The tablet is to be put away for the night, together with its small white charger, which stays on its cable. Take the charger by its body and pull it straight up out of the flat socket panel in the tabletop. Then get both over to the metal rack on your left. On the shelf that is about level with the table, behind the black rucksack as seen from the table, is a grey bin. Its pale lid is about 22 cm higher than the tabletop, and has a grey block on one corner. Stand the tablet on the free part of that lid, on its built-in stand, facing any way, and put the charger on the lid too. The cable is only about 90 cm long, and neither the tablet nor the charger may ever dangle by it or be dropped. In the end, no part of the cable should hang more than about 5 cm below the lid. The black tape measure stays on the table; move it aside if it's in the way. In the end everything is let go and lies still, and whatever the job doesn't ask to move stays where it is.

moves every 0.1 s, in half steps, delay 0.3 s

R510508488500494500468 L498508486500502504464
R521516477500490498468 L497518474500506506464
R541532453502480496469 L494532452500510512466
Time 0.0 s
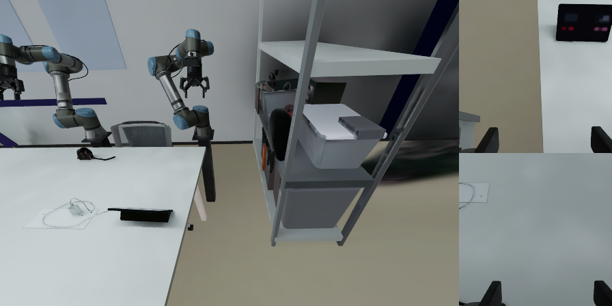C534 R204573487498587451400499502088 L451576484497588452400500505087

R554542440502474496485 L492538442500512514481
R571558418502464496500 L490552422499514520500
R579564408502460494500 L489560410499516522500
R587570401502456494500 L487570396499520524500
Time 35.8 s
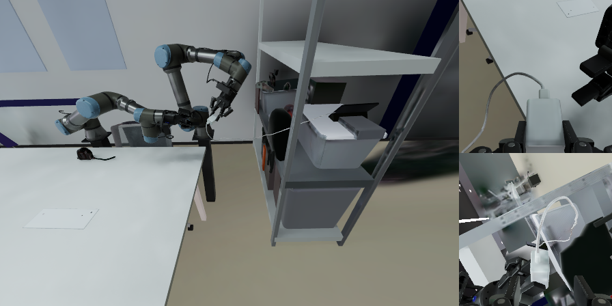C534 R453601476599515499487589543056 L475600481446578467420465548037

R453488479 L594460569515420468490
R464492485 L594460571515422468490
R482494491 L600464577511422466490
R492496496 L603466581509422466490
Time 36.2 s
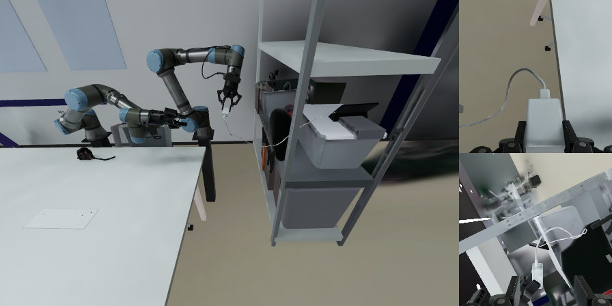C534 R439599471599515499487589543056 L492593492481588457402481503037

R498496498 L611474590501422466490
R498496498 L613478592497422466490
R500496500 L617488598489428466490
L617494598487432466490
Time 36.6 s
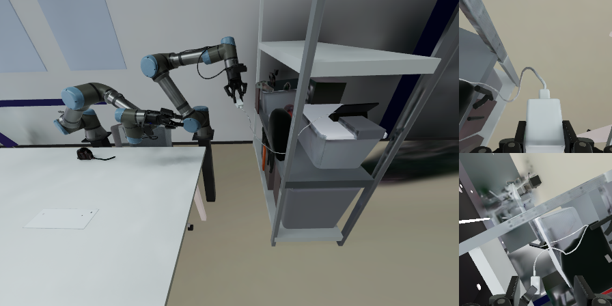C534 R436598469599515499487589543056 L511587506521591464411502454037

L617504600481440465490
L617510600477444465490
L617514600475450465490
L619514596475454467490
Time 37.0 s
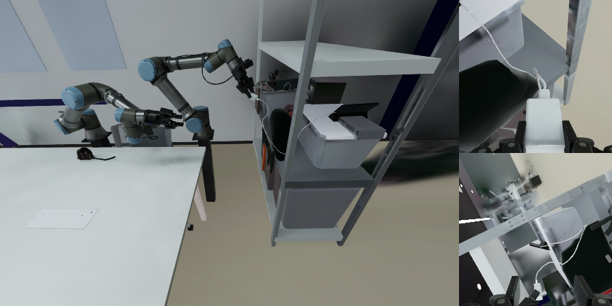C534 R435598469599515499487590543056 L532584524554581476442514419037

L621516590477460469490
L625516586479462469490
L630518576483468471490
L634518570485472474490
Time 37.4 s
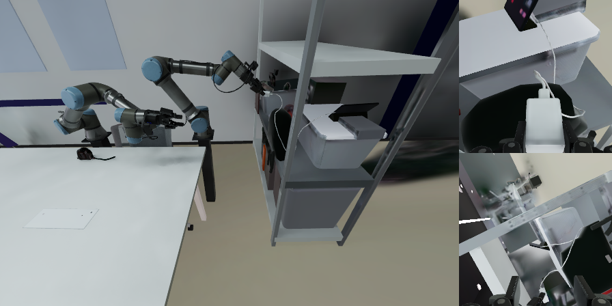C534 R435598469599515499487589543056 L554586542576563486474510404037

L638518560491482478490
L642514554495486478490
L645514547499490482490
L647514543499492482490
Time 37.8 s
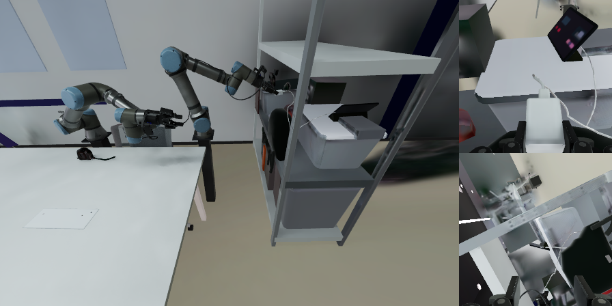C534 R436598469599515499487590543056 L578589556588547496494502400037

L649512535498494486490
L649510529498496488490
L649506519500496492490
L650504513500496494490
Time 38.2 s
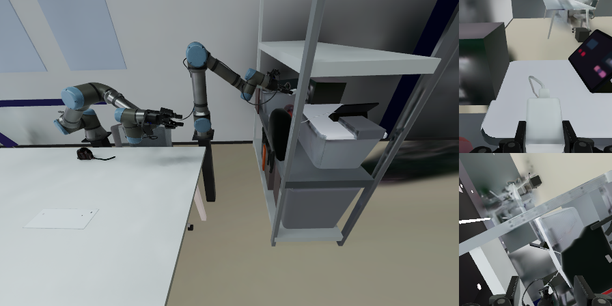C534 R436598469599515499487590543056 L605592564593536501501501400037

L652502505
L652502503500496498490
L652502499
L652502497500496500490
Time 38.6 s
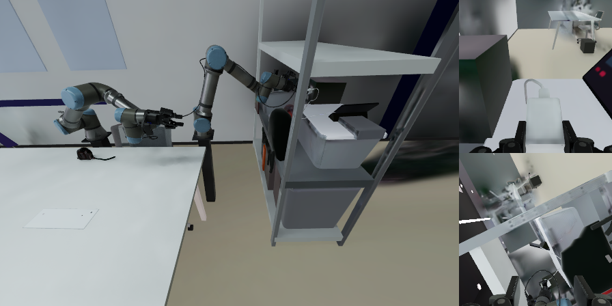C534 R436598469599515499487590543056 L632593568595532503503500400037

L652502497
L652502497500496500490
L650502499
L650502497500496500490
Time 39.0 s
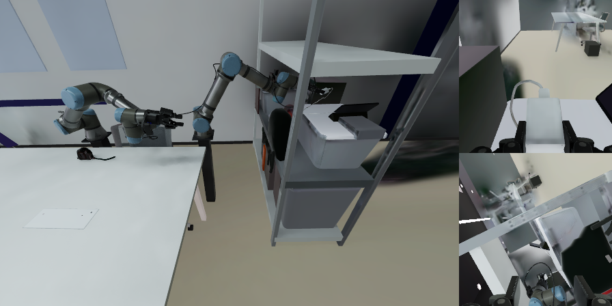C534 R436598469599515499487590543056 L660593568595531505505500400037

L650502497
L652502497500496500490
L623530486500504512490
L595556473499512524490
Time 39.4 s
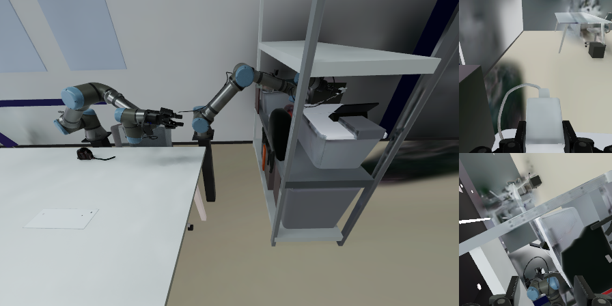C534 R436598469599515499487590543056 L688593568595531507507501400037

L535588461501522538490
L499592458501524540490
L471594461501522538490
L475574465501518532490
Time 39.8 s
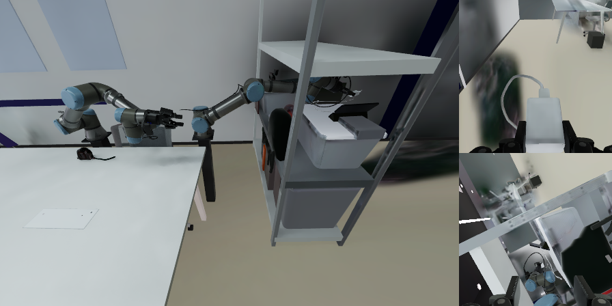C534 R436598469599515499487590543056 L708600565592540504504501400037

L483554473501512520490
L489540478500506510490
L493532482
L495530484
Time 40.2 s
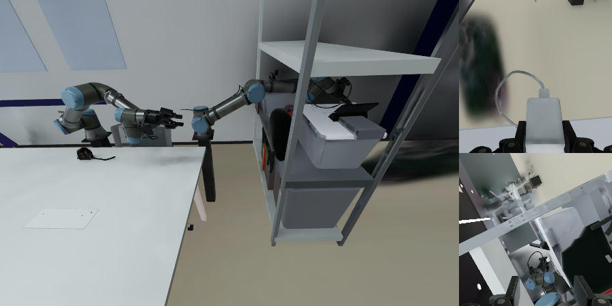C534 R436598469599515499487590543056 L705616558580560493490501400037

L496510490
L498506494
L498506496
L498506496
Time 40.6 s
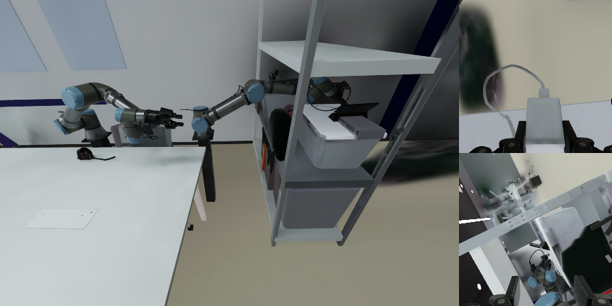C534 R436598469599515499487590543056 L704621555578561491489500401037

L498506496
L498506498
L498506498
L498506498
L500504498500500502525
L500500498500500502525
L498498498500500502525
L496498500500500500518
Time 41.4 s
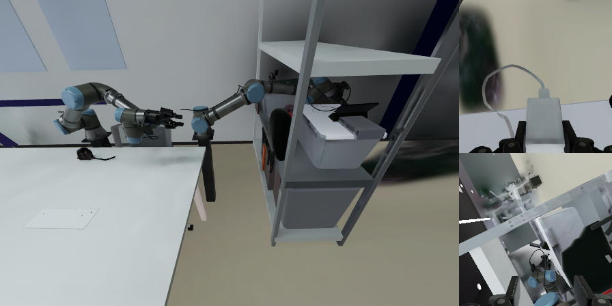C534 R436598469599515499487590543056 L704621555579561491489500401037

L484488499500500500506
L472476501
L448458504
L432448508
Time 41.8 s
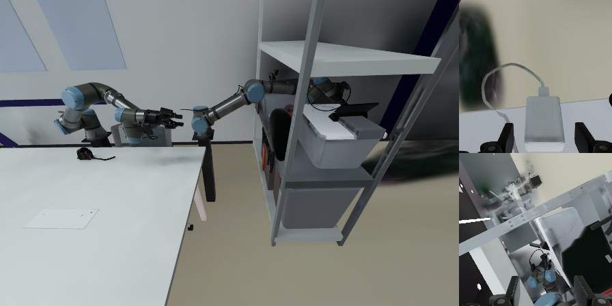C534 R436598469599515499487590543056 L703621555578562491489500401062

L402448509500500498500
L386454508500498496500
L368470508500494494500
L362476506500492494500
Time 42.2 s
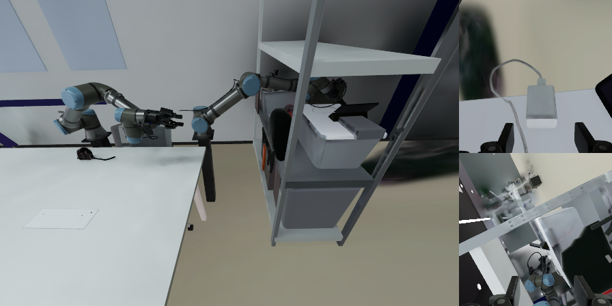C534 R436598469599515499487590543056 L694615555578562491489500401061

L356484505500492494500
L356484505500494494500
L358484508498494494500
L358484506498494494500
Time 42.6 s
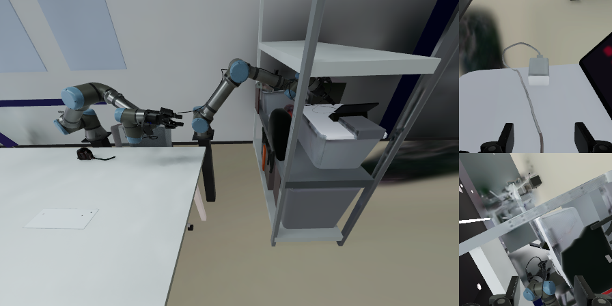C534 R436598469599515499487590543056 L670610557580560494492501400061

L358482504500494494500
L356480501500494494500
L358478500500496496500
L358476496
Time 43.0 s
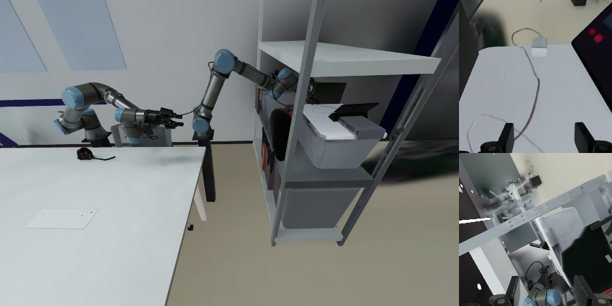C534 R436598469599515499487590543056 L644607558582557497496500400061

L358474494
L358472492
L360472490
L362474490
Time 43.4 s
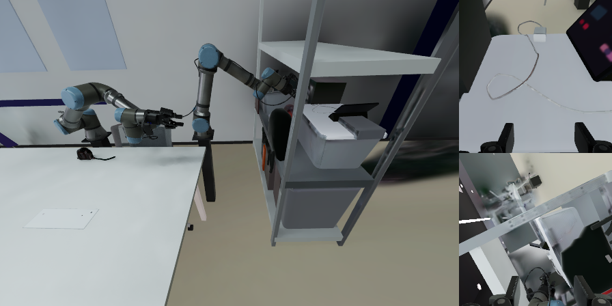C534 R436598469599515499487590543056 L617604557583555499498500400061

L374476490
L386478492
L408482493
L422486494
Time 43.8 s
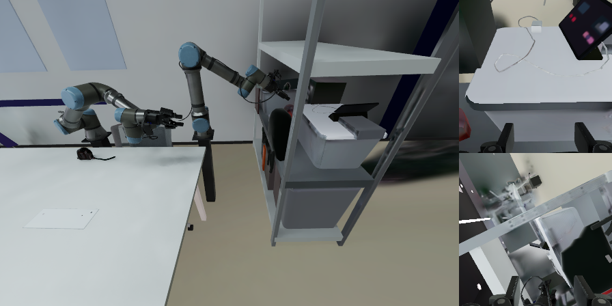C534 R436598469599515499487590543056 L592599555584555499498500400061

L446490496
L460494497
L482496499
L492500498
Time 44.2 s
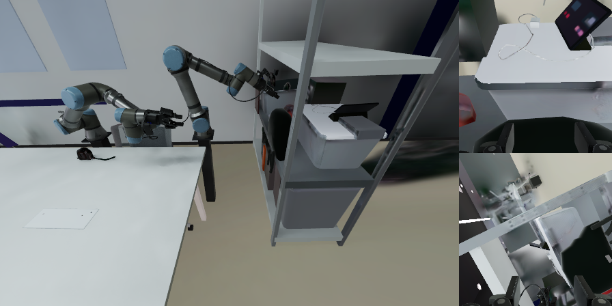C534 R436598469599515499487590543056 L576595554584555499498500400061

hold
hold
hold
hold
